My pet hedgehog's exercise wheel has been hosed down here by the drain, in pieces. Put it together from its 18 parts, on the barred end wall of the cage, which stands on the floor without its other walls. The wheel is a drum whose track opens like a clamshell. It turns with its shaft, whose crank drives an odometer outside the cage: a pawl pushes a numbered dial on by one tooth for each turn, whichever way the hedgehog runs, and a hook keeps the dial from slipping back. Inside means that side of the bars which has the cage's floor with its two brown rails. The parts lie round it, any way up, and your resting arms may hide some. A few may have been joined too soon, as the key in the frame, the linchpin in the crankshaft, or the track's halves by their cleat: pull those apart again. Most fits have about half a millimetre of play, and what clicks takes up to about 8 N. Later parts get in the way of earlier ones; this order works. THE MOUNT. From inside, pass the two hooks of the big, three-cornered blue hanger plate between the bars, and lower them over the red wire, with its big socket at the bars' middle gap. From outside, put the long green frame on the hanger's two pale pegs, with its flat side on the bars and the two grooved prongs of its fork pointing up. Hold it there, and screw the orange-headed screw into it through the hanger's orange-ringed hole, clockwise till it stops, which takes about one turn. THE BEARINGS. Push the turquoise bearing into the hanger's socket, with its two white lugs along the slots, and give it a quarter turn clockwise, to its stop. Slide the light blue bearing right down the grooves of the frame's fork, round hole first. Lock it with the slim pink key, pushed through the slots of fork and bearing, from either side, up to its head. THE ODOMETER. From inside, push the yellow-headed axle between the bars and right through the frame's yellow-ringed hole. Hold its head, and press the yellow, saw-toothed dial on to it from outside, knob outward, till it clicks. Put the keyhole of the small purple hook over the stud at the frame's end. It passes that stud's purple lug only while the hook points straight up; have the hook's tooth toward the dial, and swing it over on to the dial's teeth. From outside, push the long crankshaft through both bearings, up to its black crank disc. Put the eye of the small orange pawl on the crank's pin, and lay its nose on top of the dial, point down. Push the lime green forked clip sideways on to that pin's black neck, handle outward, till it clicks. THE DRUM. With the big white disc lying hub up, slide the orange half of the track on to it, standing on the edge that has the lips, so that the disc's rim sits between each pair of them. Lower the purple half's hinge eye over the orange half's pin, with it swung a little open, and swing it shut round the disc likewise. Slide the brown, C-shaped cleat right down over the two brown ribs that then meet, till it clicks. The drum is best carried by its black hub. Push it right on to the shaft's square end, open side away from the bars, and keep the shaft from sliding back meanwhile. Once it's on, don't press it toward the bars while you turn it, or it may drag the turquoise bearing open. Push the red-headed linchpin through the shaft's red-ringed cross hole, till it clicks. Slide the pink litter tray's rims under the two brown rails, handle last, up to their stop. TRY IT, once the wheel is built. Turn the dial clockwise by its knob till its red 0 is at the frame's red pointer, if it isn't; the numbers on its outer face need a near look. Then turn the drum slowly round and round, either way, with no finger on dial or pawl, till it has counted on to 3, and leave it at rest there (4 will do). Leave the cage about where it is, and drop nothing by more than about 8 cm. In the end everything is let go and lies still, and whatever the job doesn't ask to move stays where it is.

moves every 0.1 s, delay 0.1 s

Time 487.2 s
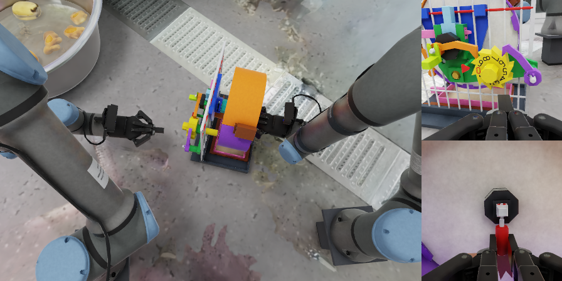C569 R532702348403499523522521595014 L469703334599514498497503400001

R500497501
R500497501
R500496501
R500498500
hold
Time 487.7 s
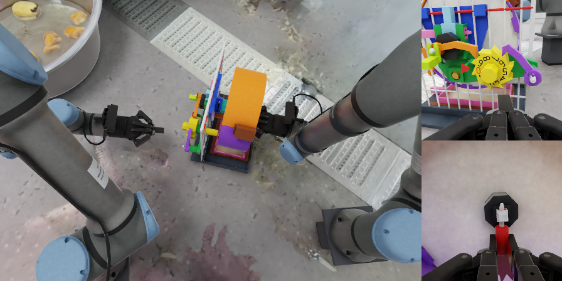C569 R532700349403499523523521595014 L469703334599514498497503400001

hold
hold
R501501500500500500540
R501501500500500501540
R501501499500500500540
